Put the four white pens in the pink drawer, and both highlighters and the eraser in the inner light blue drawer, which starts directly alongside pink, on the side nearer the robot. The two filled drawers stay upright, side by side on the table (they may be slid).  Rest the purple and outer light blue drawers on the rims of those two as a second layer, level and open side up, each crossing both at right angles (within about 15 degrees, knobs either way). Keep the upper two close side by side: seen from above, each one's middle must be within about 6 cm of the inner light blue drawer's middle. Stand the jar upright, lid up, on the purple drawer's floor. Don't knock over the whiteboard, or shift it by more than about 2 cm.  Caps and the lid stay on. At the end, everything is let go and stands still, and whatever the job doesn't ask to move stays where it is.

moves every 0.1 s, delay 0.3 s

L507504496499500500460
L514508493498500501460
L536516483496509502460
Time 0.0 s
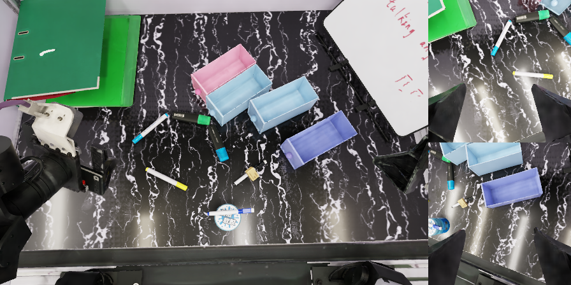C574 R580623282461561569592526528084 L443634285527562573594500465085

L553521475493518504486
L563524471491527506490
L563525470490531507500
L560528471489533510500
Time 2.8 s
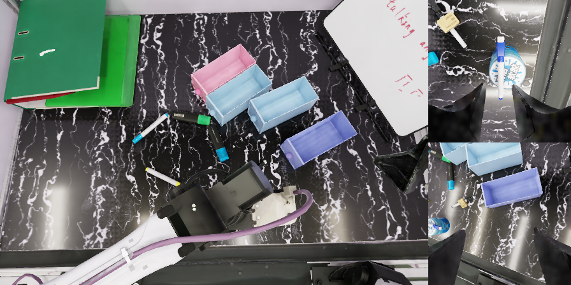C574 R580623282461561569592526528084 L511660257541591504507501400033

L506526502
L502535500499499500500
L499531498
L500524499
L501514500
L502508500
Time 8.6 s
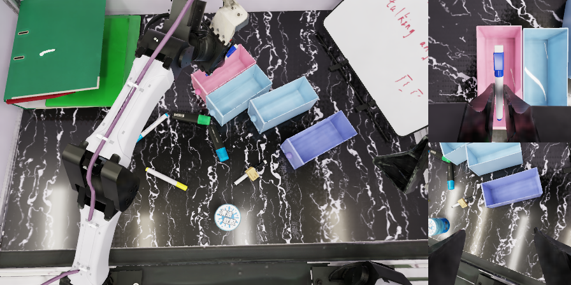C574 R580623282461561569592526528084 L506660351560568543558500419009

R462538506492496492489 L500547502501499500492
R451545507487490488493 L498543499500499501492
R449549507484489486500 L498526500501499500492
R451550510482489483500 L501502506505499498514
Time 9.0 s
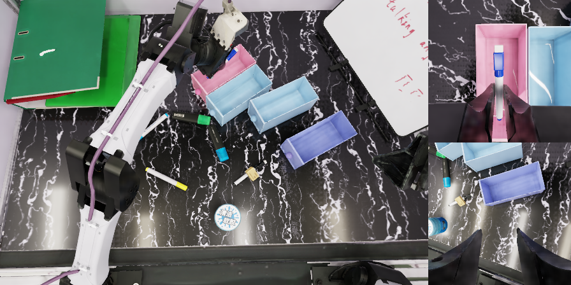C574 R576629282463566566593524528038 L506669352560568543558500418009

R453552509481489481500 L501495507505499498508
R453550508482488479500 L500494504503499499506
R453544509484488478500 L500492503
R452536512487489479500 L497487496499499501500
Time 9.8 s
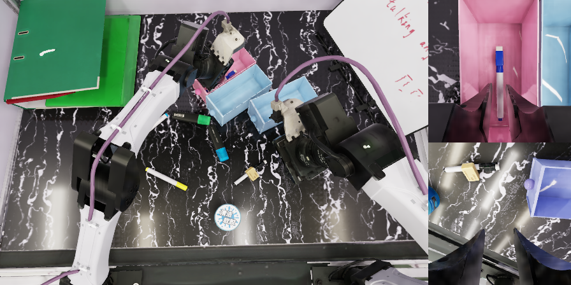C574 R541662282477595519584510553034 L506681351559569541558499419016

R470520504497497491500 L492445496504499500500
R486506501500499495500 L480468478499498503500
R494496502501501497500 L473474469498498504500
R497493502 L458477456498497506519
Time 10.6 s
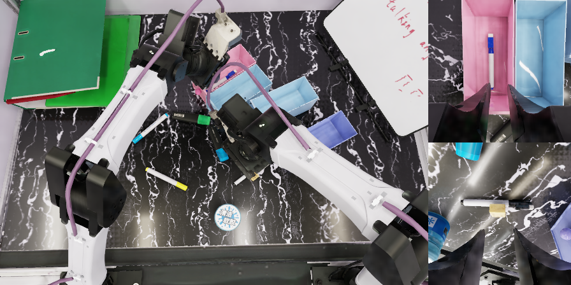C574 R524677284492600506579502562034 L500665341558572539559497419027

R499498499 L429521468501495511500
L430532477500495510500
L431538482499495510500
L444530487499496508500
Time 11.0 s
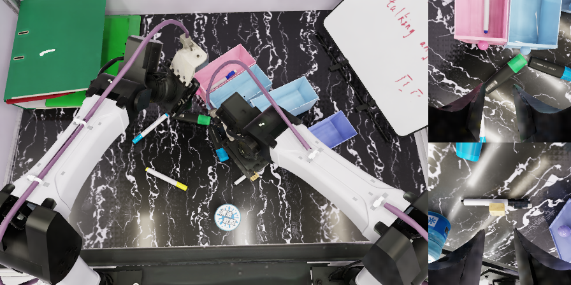C574 R523676285493600507579501561034 L480665324551576539564496423034

L457521489500498506500
L477506494503500505500
L489497497504502503500
L496492499505502503500
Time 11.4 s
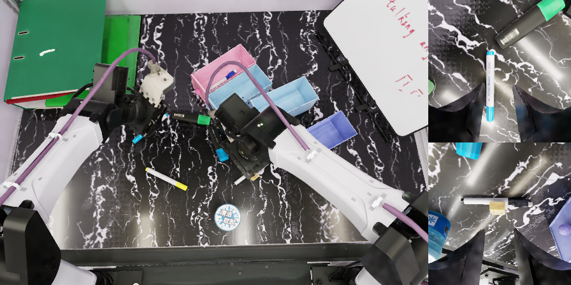C574 R524676284494600507579500561034 L460678316543582537570495429034

L496491500504502503500
L497493499503501503500
L496495498502501503500
L496496497
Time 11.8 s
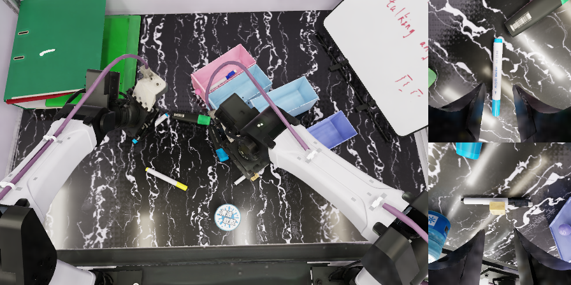C574 R524676284494600507579500561034 L457680316542583538571497429034

L497498497
L498500497
L499502498
L500503497
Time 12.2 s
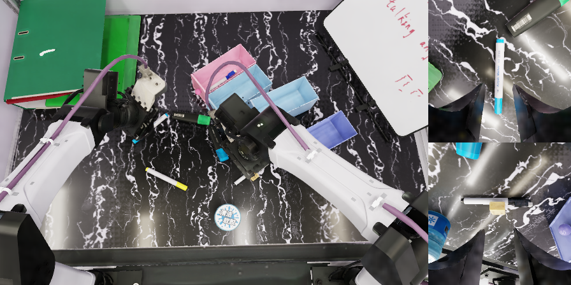C574 R524676284494600507579500561034 L456678316541582540570500429034

L500503497
L501502498
L501502498
L501502499
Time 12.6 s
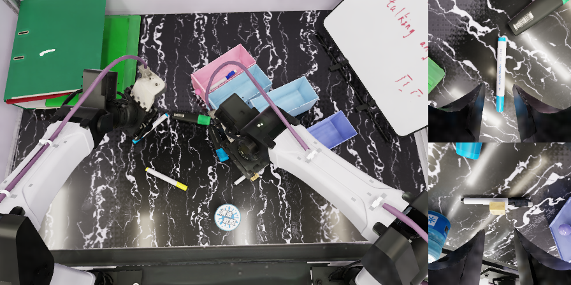C574 R524676284494600507579500561034 L456678316540582540570501429034

hold
hold
hold
R496510504502500501500 L501508504501501499500
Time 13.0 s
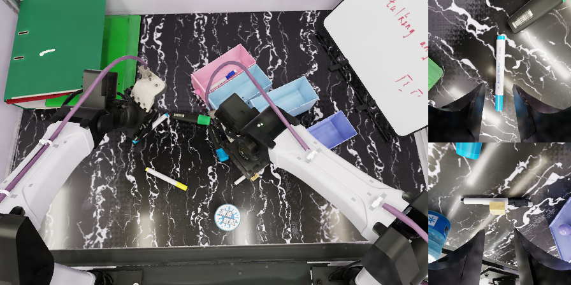C574 R524676284494600507579500561034 L456678315540583540570501429034

R493519506503501502500 L502516507503502499500
R495528504502501501500 L502525505502502499500
R501536498499501499500 L501533504501501499500
R506534493497501497500 L501530503500501499500
R508528492497501497500 L501523504
R506518493498501498500 L502512506
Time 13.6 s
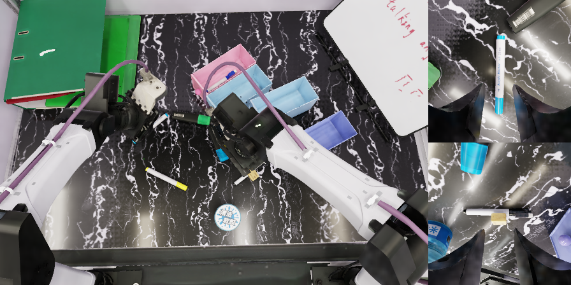C574 R521679287491599510579501561034 L456682315540583540570501428034

R506512493 L502506507
R506509493 L502505506
R507509492498501498500 L502505505
R507509492497501498500 L501505504
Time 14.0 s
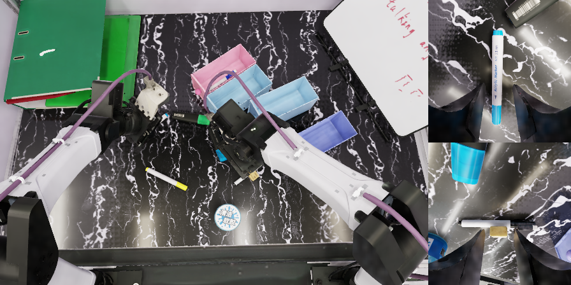C574 R521685286492599509579501561034 L456688314540583539570500428034

R507508492497501497500 L501505503
R506506493497500498465 L501503501499501499466
R504504495498500498465 L501502500499501499466
R504503496499500499477 L500502500499500500478
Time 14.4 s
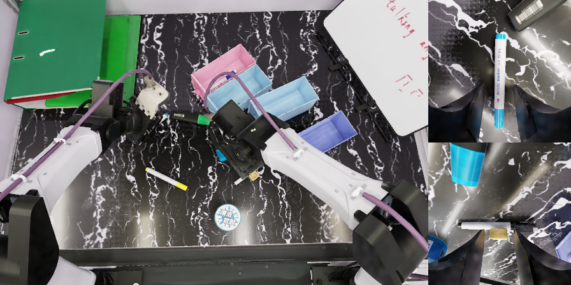C574 R522686286492599509579501561034 L456688315540583540569501428034

R503503496499500499481 L499502500499500500490
R503503496499500499481 L500502499499500500490
R503502496499500499481 L500501500499500500490
R506491493497500497490 L501492495497500499490
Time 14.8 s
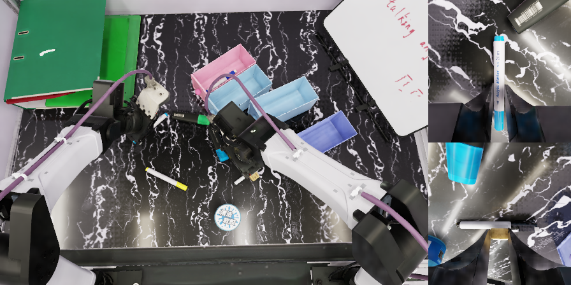C574 R522686286493599508579501561019 L456688316541582540569501427012

R509479489495500496490 L502482491495500498490
R506467492497500498490 L511456498499500495490
R502455498500500500490 L520431507505500491490
R494457506503500503490 L536416524511501488490
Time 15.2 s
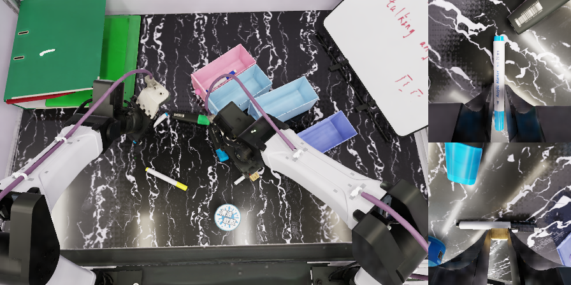C574 R522686286493599508579500561019 L456688315541582539569500427012

R492463510505500505490 L552410534514502486490
R494471507505500504490 L568422539513504486490
R496476505504500504490 L574440538509505487490
R495477506504500504490 L575467537503505490490
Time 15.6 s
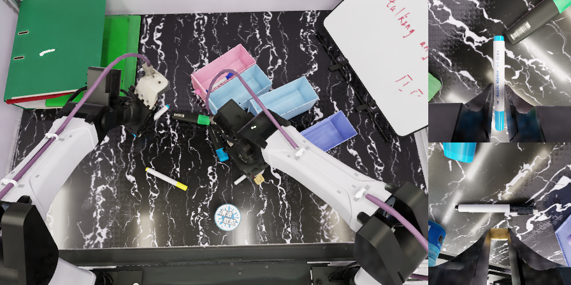C574 R524681283497600503580500561019 L462673322547577543568500426012

R494477507505500504490 L573485536499504492490
R494478507505500504490 L569494535498503495490
R495484506504500503490 L565495534499503496490
R498493503 L552496528500502498490
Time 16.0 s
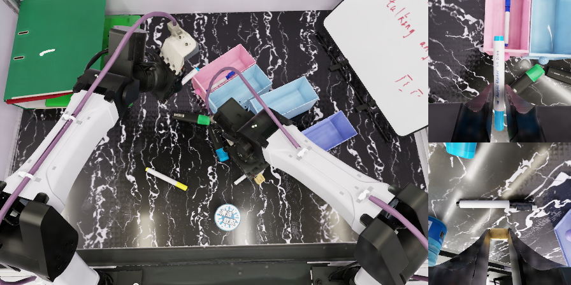C574 R524680283498600503580500561020 L482660336557568547562502422012

L538499522499501500490
R501505499 L521500511
R501505499 L511498505498498502490
R500505500 L503494499499497502490
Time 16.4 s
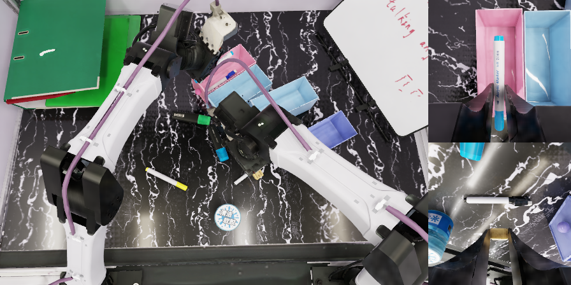C574 R523674285494599508579500561021 L502663349562566543556501417012

R500505500 L502488498500497502490
R500505500 L502485499502497501490
R500505500 L503484500502497500490
R501505500 L503485500502497500490
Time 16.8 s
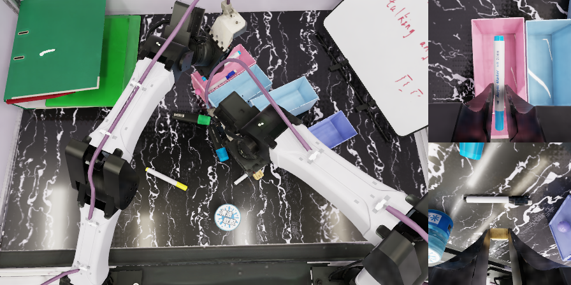C574 R523674285494600508580500561021 L505667351561569540555499417012

R500504500 L503485500502497500490
R500504500 L503486500502497500490
R500503500 L502487501502498500490
L500490501
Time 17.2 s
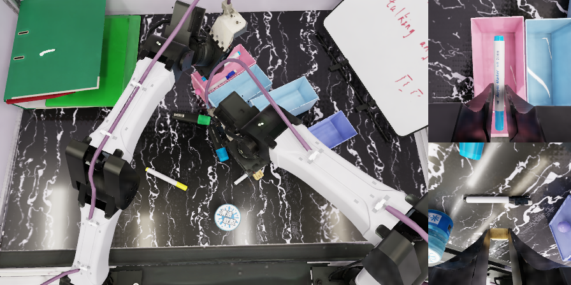C574 R523674285494600507580500561021 L506667351560569540556499417012

L499490502
L499493501
L499496500
L499496500
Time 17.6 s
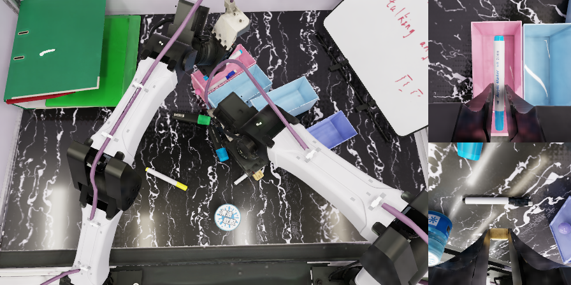C574 R523675285495600507580500561021 L507665351559569542557500418012

L499496500
L499496500
L499497500
L499497500
L499497500
L499497500
L500497500
L499497500
L499497500
L500498500
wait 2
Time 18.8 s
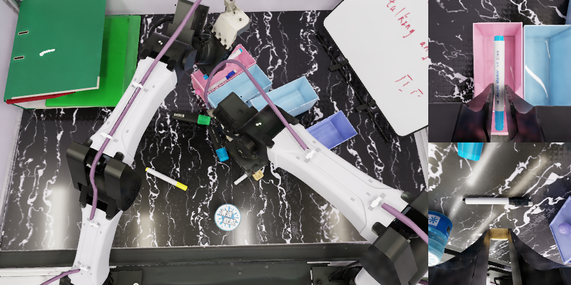C574 R523675285495600507580500561021 L507664351559569542558500418012

L499502500
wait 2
L503506505503500498490
L505510510505499497490
L504528507504499498490
L503539506502499498490
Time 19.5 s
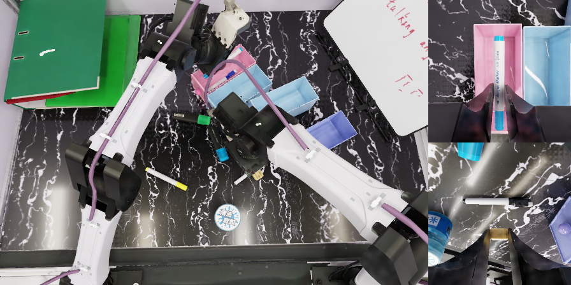C574 R523675285495600507580500561021 L507663351559568542558501418012

L501538503501499499490
L501530504501499499490
L503514507503499498514
L503506508503499498508
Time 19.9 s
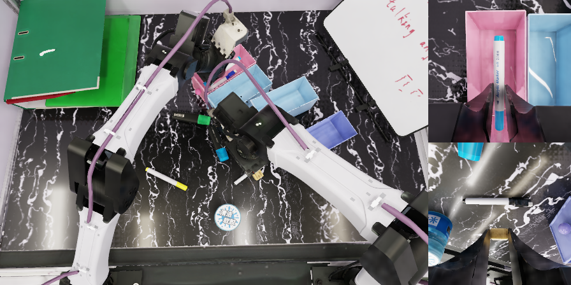C574 R523675285495600507580500561021 L506674350559570541558500418012

L502503507502499498506
L502504505
L502505503
L502505502
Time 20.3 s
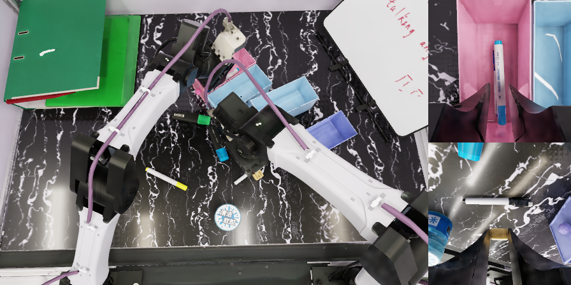C574 R523675285495600507580500561021 L506678350559569542558500418021

L501506502
L498500494496500501500
L495494487493501503500
R500491508505499504490 L494472487495504503500
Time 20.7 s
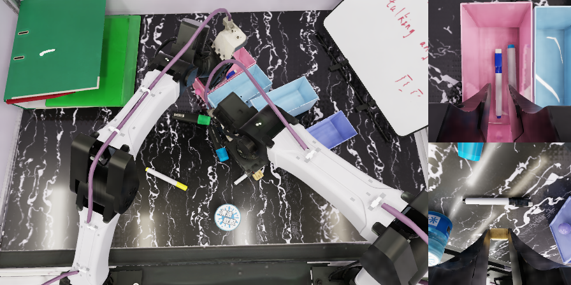C574 R523675285495600507580500561021 L507678351560568543558501418019

R499483517510498508490 L494448492499508501500
R506460520517498513490 L480443488502514501500
R516438520523499518490 L465452479501521503500
R519425529526500520490 L441479461497526507516
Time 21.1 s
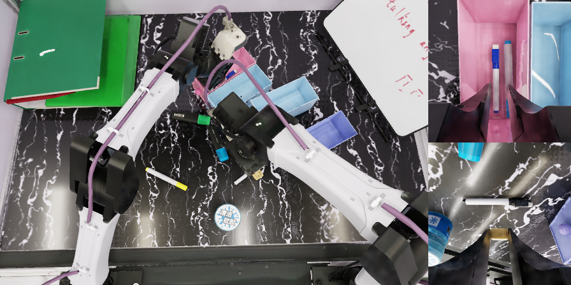C574 R522675285494599508580500561021 L506675350559570541558499418019

R516422539528501521490 L429488451497530509516
R501441557523500517490 L430494439498534509512
R489460569518499513490 L437495432499537508500
R474478582513498509490 L450502426500540507500
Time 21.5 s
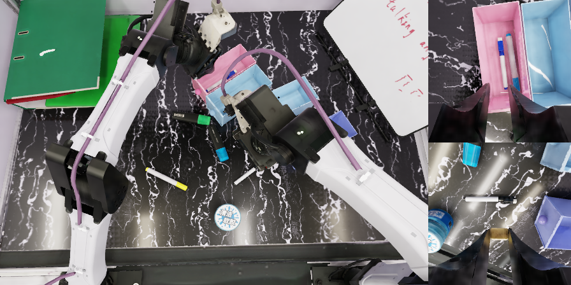C574 R526658290478593528580500560021 L495662347563570534546502411028

R467493588510498507490 L458509422500540506500
R465512583505498504490 L468516416499540506500
R467525576502498503490 L474518415500538506500
R475533559500498501490 L487519414501537505500
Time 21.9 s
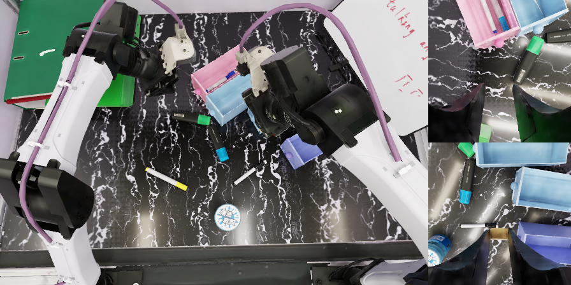C574 R523645309469584545582500557021 L474660331563576516520505402034

R483537544498499500490 L494520414501535505500
R493534525496499498490 L502525414500532505500
R498528516496499498490 L509530415500530505500
R502516509 L510531431498524504500
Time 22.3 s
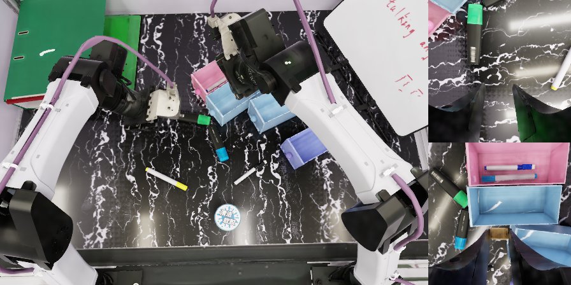C574 R511654331468583546582499557021 L466667308560580496487505401034

R503506506 L507529449498518504500
R502499506 L502518475499511503500
R502497507 L499511486499506502500
R502497507 L498503492498504502500
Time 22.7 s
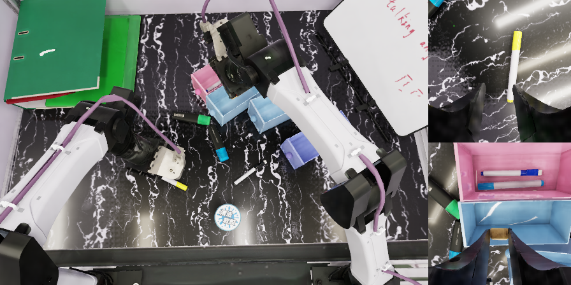C574 R509664334471586542582500557021 L469675283554582480462502407034

R502497507 L498501491498504502500
R502499506 L497501489496504502500
R503502504 L497501488496504502500
R501504502 L497501488496503502500
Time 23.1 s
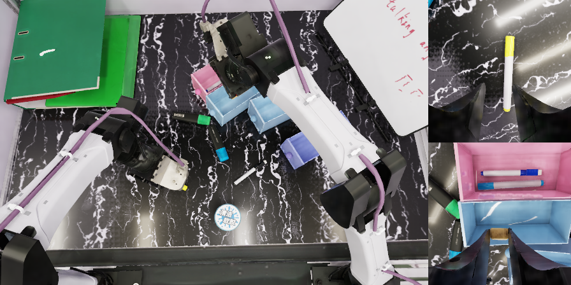C574 R509663335470585543582500558021 L470678281553582480459504409034

R499503501 L498501489496502502500
R498500500 L499501492497501502500
R498498500 L499501494
R498497500 L499501497
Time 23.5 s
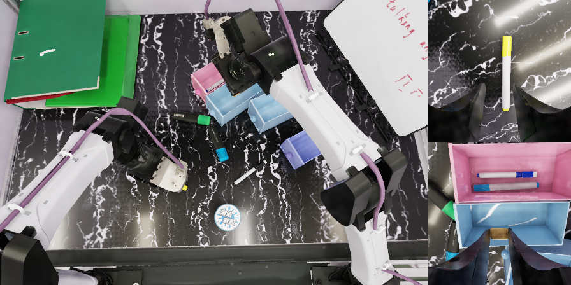C574 R510664336470585543582500558021 L469678280552583478456503410034

R499498500
R499498500
R499498501
R499498501
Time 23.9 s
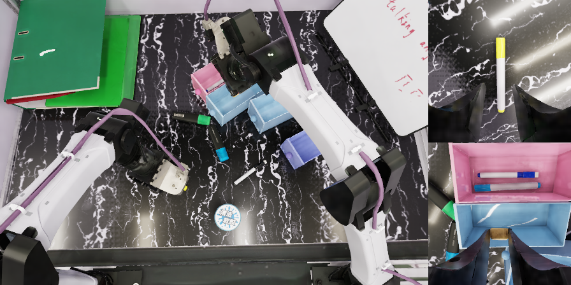C574 R510664336470586542581500558021 L469678278550583476455501411034

R500498501
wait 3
R496506506503500502490 L501509504501499499500
R492512511506499504490 L502517508502497498500
R495533507504499503490 L501525506502497499500
R500550499500499500490 L501529505500497499500
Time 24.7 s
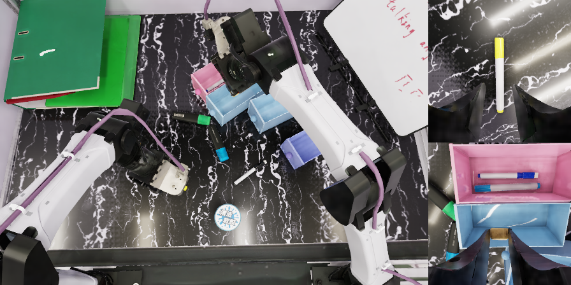C574 R510664336469585543581500558021 L469679278550583475455500411034

R502544495499500499490 L500527504
R501528497501500500490 L500523503
R499511501503500501514 L501515504
R501505501502500501507 L501508505
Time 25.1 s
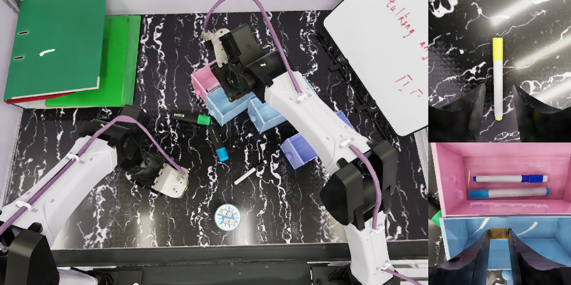C574 R510677337470586541581500558021 L469684277551583476456501410034

R502501500501500501506 L501505505
R502500498 L501505504
R502501496 L500505503
R502502495 L500505503
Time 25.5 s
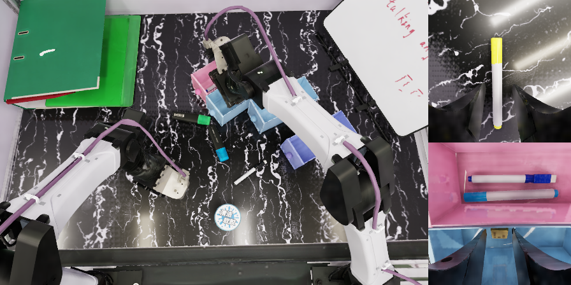C574 R510681337469585543581500558029 L469688277551583477456502410034

R503501495 L500504502
R505490490497500498500 L501503501
R507477486495500497500 L501502501
R504454494499501499500 L501502501499500500466
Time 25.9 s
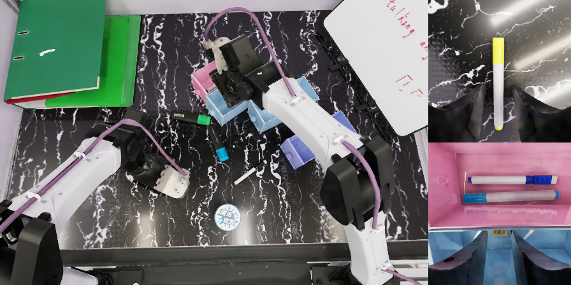C574 R510683337469585542581501558027 L469688278551583477457501410034

R500433505503502502500 L501501501499500499466
R500428510508506504500 L502501502500501499478
R506435507509511505500 L502501504501501499489
R522455493506519503500 L502501504502501500489
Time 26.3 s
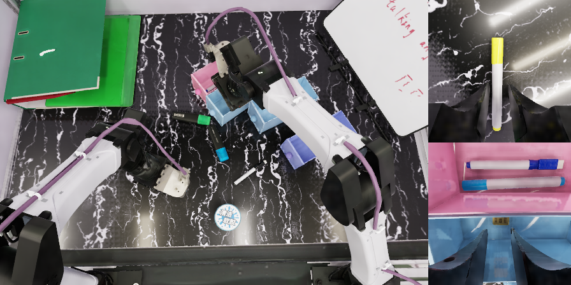C574 R511680334471588539581501558027 L469688277551583476458499409017

R534467486504526503500 L501501504502501500489
R552477474504534502500 L503490499499500499490
R562477471507540502500 L503479494496499498490
R570478467509543502500 L510466510495492494490
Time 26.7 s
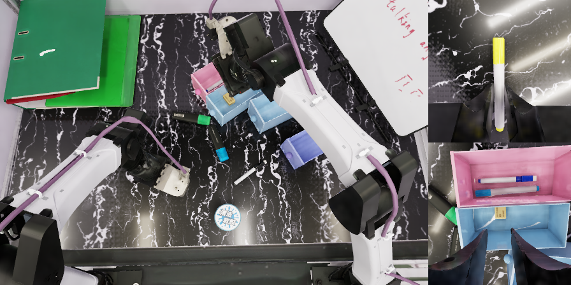C574 R511663335469582548585501553027 L469688277551582475458499409012

R572476469512545502500 L515453523494485489490
R572480469513545501500 L525448542494477486490
R574486467512545500500 L529450552493472486490
R574491465510542498500 L535456555492470486490
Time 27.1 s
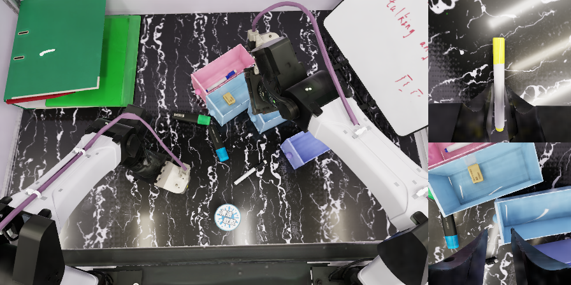C574 R529658322485582555597501524027 L470685280553581477460500408012

R575494463509540497500 L540459558493469487490
R575495462508535496500 L541461560495468487490
R575497460506531495500 L541462564496467488490
R565499465504524495500 L543464565498467489490
